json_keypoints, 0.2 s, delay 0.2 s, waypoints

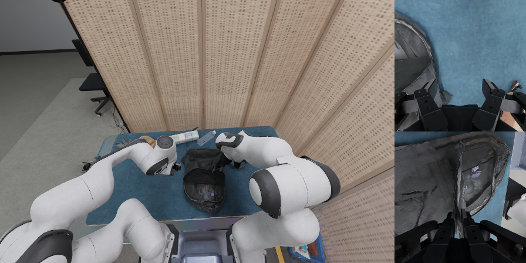R 343 -86 153, -24 52 -82, -91 17 37, 6. L 316 185 236, 13 12 -98, 13 98 14, 68. Camera -114 -11 1091, 64 3 -77, 1 -100 -3
{"right": {"points": [371.6, -147.9, 251.9, 354.6, -88.3, 148.4, 330.9, -83.9, 158.1]}, "left": {"points": [301.1, 170.8, 354.7, 321.9, 228.2, 242.4, 310.6, 141.9, 230.5]}}

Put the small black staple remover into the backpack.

{"right": {"points": [371.8, -147.4, 252.1, 352.0, -87.2, 149.6, 333.7, -83.8, 157.1]}, "left": {"points": [361.0, 227.4, 356.1, 344.9, 274.5, 238.4, 386.3, 197.0, 234.6]}}
